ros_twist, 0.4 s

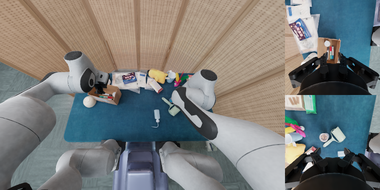R 390 -273 225, 1 2 -100, -100 -1 -1, 85. L 427 293 257, -1 0 -100, -100 8 1, 40. Camera 154 -3 865, 37 1 -93, 4 -100 1

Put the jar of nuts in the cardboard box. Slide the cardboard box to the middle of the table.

right_twist: {linear: {x: 0.054, y: -0.023, z: -0.072}, angular: {x: 0.01, y: 0.00, z: 0.03}}
right_gripper: {position: 0.085}
left_twist: {linear: {x: 0.093, y: 0.044, z: -0.043}, angular: {x: -0.01, y: -0.03, z: -0.05}}
left_gripper: {position: 0.040}
